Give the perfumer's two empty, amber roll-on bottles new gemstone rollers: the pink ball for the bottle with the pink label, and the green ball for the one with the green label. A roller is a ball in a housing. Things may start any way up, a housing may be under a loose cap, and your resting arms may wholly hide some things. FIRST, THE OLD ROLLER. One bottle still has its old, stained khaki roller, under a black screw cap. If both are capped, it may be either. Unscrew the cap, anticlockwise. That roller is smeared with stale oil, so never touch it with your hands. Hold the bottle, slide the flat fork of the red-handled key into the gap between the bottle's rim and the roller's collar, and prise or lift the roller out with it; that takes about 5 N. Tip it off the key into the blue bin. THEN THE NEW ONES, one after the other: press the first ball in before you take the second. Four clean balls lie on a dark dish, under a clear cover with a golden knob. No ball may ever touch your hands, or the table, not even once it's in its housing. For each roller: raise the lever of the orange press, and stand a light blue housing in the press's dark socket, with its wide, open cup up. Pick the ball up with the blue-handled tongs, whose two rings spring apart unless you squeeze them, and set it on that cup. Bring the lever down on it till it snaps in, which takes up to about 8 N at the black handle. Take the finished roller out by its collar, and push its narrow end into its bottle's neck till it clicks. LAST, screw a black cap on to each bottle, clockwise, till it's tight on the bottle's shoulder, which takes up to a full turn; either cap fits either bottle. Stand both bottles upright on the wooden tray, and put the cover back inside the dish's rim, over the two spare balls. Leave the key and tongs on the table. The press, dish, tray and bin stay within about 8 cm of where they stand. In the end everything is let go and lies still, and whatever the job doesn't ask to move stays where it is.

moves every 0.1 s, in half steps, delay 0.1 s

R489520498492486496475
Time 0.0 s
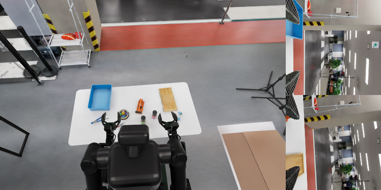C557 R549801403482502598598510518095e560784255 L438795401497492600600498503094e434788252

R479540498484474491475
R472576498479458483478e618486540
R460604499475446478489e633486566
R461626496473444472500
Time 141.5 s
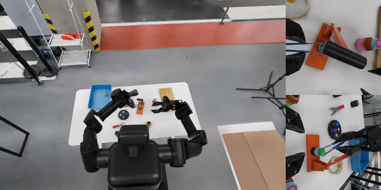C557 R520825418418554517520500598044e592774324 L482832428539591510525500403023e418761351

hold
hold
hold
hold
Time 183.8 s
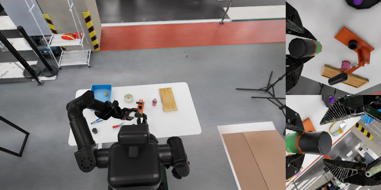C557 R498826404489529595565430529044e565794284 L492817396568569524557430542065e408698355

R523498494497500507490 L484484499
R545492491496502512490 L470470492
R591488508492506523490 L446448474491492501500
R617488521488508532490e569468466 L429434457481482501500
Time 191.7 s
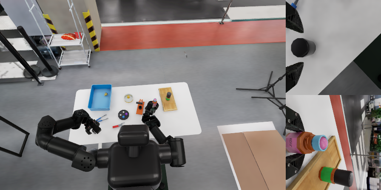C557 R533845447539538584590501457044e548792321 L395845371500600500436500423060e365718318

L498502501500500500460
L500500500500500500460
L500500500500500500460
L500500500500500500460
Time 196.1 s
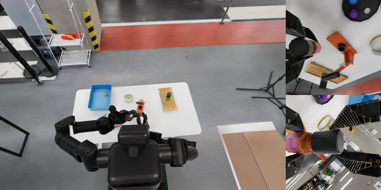C557 R497826407479510597570432522044e582786312 L488813395556570545544429555042e377746331

R497498500 L515518511489484491490
L511512505510512508490e508516501
R497496500 L507506503529538524490e500494503
R493496497 L503504500543556534490
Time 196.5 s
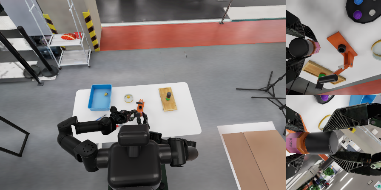C557 R497826407480510597570431521044e582786312 L490815397556570545551428548042e379747333

R493496497 L502504499550566541490
R493496497 L500504500552568544490
R493498497 L500504500552566544490
R496496498 L498504501554566543490
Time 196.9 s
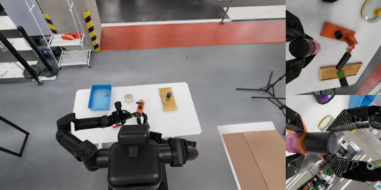C557 R497826407480510597570432522044e582786312 L490815397556569545580442489042e379740336

R496496498 L498506501552568544490
R497498500 L498506501540552533490
R497496500 L500504503529536524490
R497496500 L497504502515518514490
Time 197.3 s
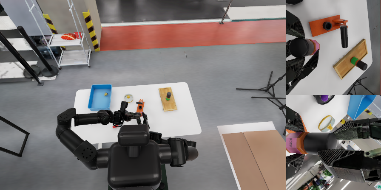C557 R497826407480510597570432522044e582786312 L491815397558568545578471444042e380734340

R497496500 L497504502503504505490
R497496500 L497504502
R497496500 L497504502
R497496500 L497504502
R497496500 L497504502
R497496500 L497504502
R497496500 L497504502
R497496500 L497504502
R497496500 L497504502
R497496500 L497504502
R497496500 L497504502
R497496500 L497504502
R497496500 L497504502511512509490
R497496500 L497504502521526517490
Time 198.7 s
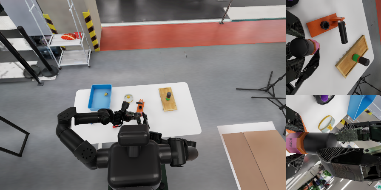C557 R497826407480510597570432522044e582786312 L491815397558568545575477438042e381732341

R497496500 L497504502536546531490
R497496500 L498504504550560541490
R497496500 L498504504554564543490
R497496500 L497504502554564543490
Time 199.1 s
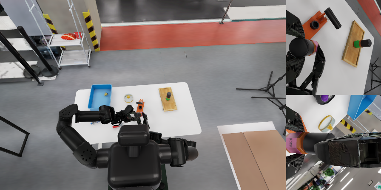C557 R497827407480510597570432522044e582786312 L491816397558568544545517413042e384726345

R496496498 L495502503555566544490
R496496498 L495502503555566544490
R496496498 L495502503555566544490
R496496498 L495502503555564544490
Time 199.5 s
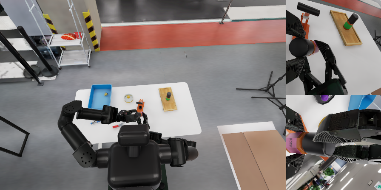C557 R497826407480510597570431521044e582786312 L491816397559569543490558419042e390717349

R496496498 L495502503554564543490
R496498498 L495502503555566544490
R494498499 L493502505555566544490
R493498497 L493502505557568543490
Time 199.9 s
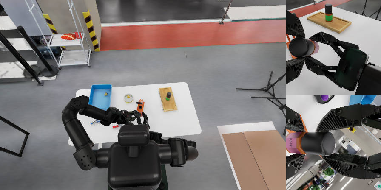C557 R497826407480510597570431521044e582785312 L492816397558570542441572464042e402705354

R493498497 L493500505557568543490
R493498497 L493500505555566544490e574454512
R496498498 L493500505555566544490e571466507
R496498498 L495500503555566540490
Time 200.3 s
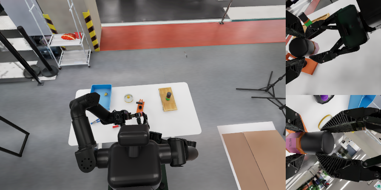C557 R497826407480510597570431521044e582786312 L491816397557570542418551526042e418695357

R496500498 L495502503556568542490
L495502503555568544490
L497500502555568544490e507500500
L499500506555566540490e488502501
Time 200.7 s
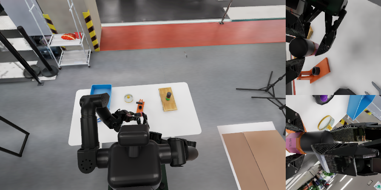C557 R496826407479510597570432522044e582786312 L491817396556571542435506576042e430692357

L499500506555566540490
L501500504555566540490
L501500504553568541490e499492496
R504498502 L502500506553568541490e495492496
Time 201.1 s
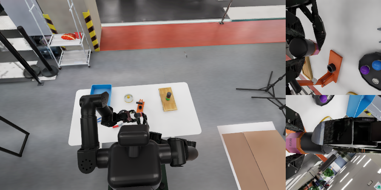C557 R496826406479510597570432523044e582786312 L491817396556571543483459590042e430691357

R505496504 L503498508555566540490
R503496505 L503498505555564540490
R502498503 L501498504542550532490e499494498
L501500502529536524460e492498499
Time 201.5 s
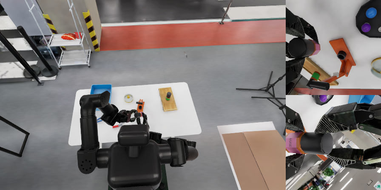C557 R496826407479509597570432522044e582786312 L491817397556570544534432565044e430689356

L502500499515518511460
R503504500 L502500496504504502460
R502504499 L502502496
R502504499
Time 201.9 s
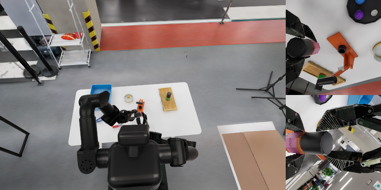C557 R496825407479509597570432522044e582786312 L491817398556570545542430558043e430689356

R503504500
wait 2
L500500497498502501523
L502498499500502500523
L502498499500500500521e462510502
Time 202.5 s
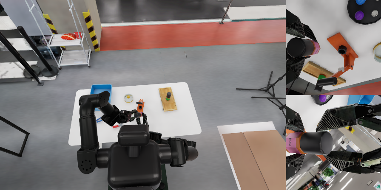C557 R496826407479510597570432522044e582786312 L491817397556570543542430558055e428689356

L498498504500498500511e450514501
L487482492
R502500499 L475466481
R523496508496508505490 L459454487496492498479e419476468
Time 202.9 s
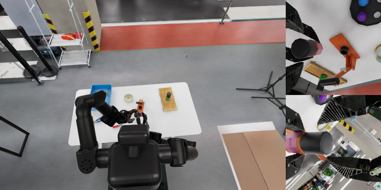C557 R496826407479510597570432522044e583785312 L489814395556570543542431559065e420689355

R543490516492514510490 L456452489491484494479e396482463
R582484533488526521490 L469466515475458478483
R610484546483536529490 L481482535460438467493
R628488557484542533490 L485494549451426461500
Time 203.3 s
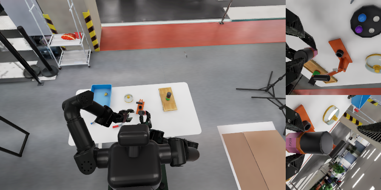C557 R511825413494517598581444515044e585785310 L483808396553571545514440579046e406689350

R630494558485544535490 L485498552449420458500
R635504557489544537490e493510469 L485502552449418455500
R635510557494544536490e485514471 L484506550448420453500
R636524552492546537490 L484508547450420452500
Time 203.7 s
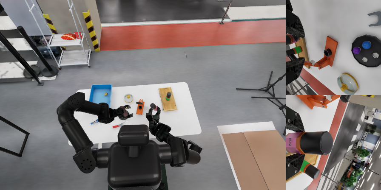C557 R537825425518527595594468492044e585785306 L479809407548573549448479583046e396698349

R635524554495546538490 L484508547452418453500
R633528554501544536490 L485512545451418451500e472554495
R628538550501542533490 L486512544455420449500e475554496
R594558537501532526490 L486512544456420448500
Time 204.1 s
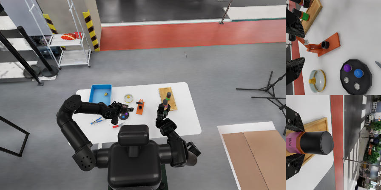C557 R563832435537537585593492463044e580788306 L476811417542575552410526536046e391709349

R567564529503522518490e449520511 L488514542455418446500
R530562511500510510490e459516504 L489512544460418445500
R513546501 L490508546461418444500
R500520500 L492510545463418443500
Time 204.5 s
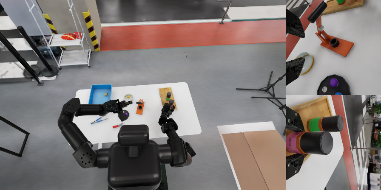C557 R572842439542539582589500454044e574791307 L472816426536577552425558467046e389721349

R496508501 L491506550467416442500
R493504500 L492506552469416441500
R493504500 L490506556470414440500
R494504499 L489504561473412441500
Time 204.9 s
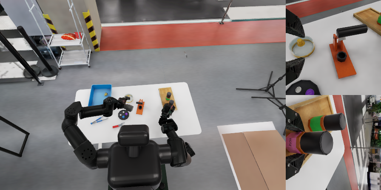C557 R572843439542538582589500454044e573791308 L469820435532578554486560421046e392735349

R494504499 L485504562474412442500e526566499
R494502499 L481506567476410441500e532566497
R496502498 L473506573479408442500
R496502498 L467512572480408440500
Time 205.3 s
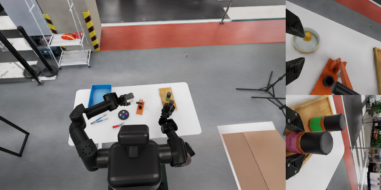C557 R571843439542538582589500454044e573791308 L469825443529578555556533424046e399748350

R497502500 L461516571482408442500
L458514559487428458500
L457508547492448471500
R499502498499500498517 L459500536500470486500
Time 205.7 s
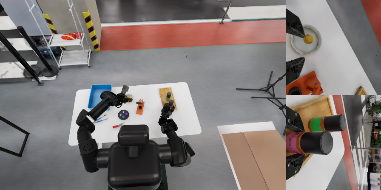C557 R571843439542538582589500454044e573791308 L469829450527578557590500457046e407758349

R499502498499500498517 L459494529505484497500
R499502498500500500515 L460492523506490501500
R504496502502500499507 L463490523506492501500
R506498501 L463490523507492503500
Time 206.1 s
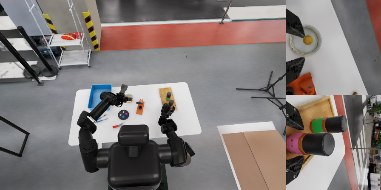C557 R570843439542539582589500455059e573791308 L469830451528578557591497459046e408759348

R504498499 L461488525507490503500
L473492517504494502500
L486498507
L491500504
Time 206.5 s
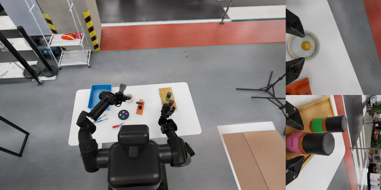C557 R571843439542539582589499455059e573791308 L465828453525577559593499462046e408759348

L492498503
L497500502
hold
hold
